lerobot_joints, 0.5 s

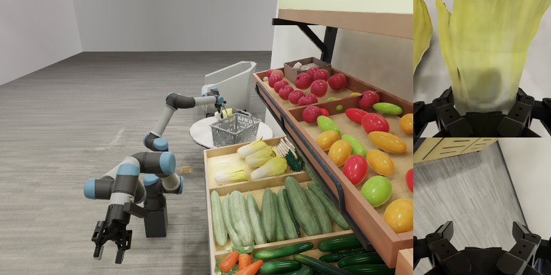R joints -276 -52 36 -131 -90 -68, 34 -1162 412, -10 -83 -55, -42 -47 78, 85. L joints -139 -50 58 -102 -108 34, 548 804 71, 26 -18 -95, 8 -97 21, 76. Camera 304 -1731 1091, 3 90 -44, 100 -4 0
{"right_j1.pos": -276.2, "right_j2.pos": -51.5, "right_j3.pos": 35.5, "right_j4.pos": -130.7, "right_j5.pos": -90.0, "right_j6.pos": -68.5, "right_grip.pos": 100, "left_j1.pos": -138.9, "left_j2.pos": -50.1, "left_j3.pos": 58.2, "left_j4.pos": -102.4, "left_j5.pos": -107.8, "left_j6.pos": 33.9, "left_grip.pos": 89}

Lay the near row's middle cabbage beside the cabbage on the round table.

{"right_j1.pos": -276.2, "right_j2.pos": -51.5, "right_j3.pos": 35.5, "right_j4.pos": -130.7, "right_j5.pos": -90.0, "right_j6.pos": -68.5, "right_grip.pos": 100, "left_j1.pos": -138.9, "left_j2.pos": -49.5, "left_j3.pos": 60.4, "left_j4.pos": -105.2, "left_j5.pos": -107.7, "left_j6.pos": 34.0, "left_grip.pos": 42}
